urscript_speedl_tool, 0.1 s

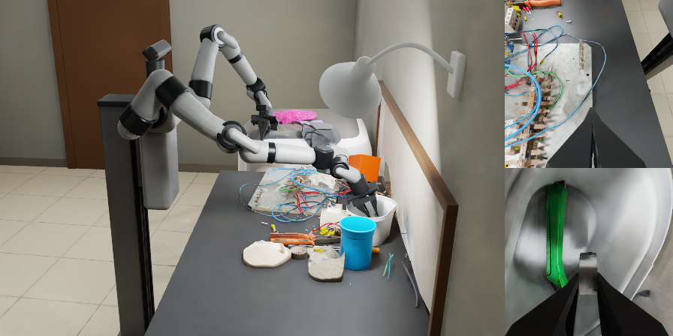R 377 725 1561, 47 88 -5, 88 -47 -10, 19. L 37 626 2038, -15 71 -69, -98 0 21, 0. Camera 803, 0 34 94, 100 0 0

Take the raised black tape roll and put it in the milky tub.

speedl(in_tool([0.012, 0.005, -0.005, -0.02, 0.01, -0.03]), a=5) # right
rq_move(167) # right
speedl(in_tool([0.000, 0.000, 0.000, 0.00, 0.00, 0.00]), a=5) # left
rq_move(255) # left
